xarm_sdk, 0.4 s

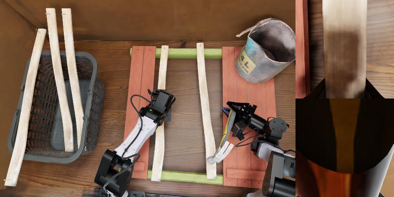R 381 -179 170, 53 85 0, 43 -26 86, 36. L 383 93 62, 32 0 -95, -2 -100 0, 34. Camera 156 7 1128, 26 13 -96, 4 -99 -13
right.set_servo_cartesian([381.4, -178.9, 169.8, 90.1, -30.2, 148.1])
right.set_gripper_position(301)
left.set_servo_cartesian([383.4, 92.5, 61.7, -179.8, -18.5, -1.3])
left.set_gripper_position(288)

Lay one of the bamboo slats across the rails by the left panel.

right.set_servo_cartesian([381.4, -178.8, 170.0, 90.1, -30.3, 148.1])
right.set_gripper_position(0)
left.set_servo_cartesian([381.7, 94.9, 47.1, -179.8, -18.5, -0.9])
left.set_gripper_position(0)
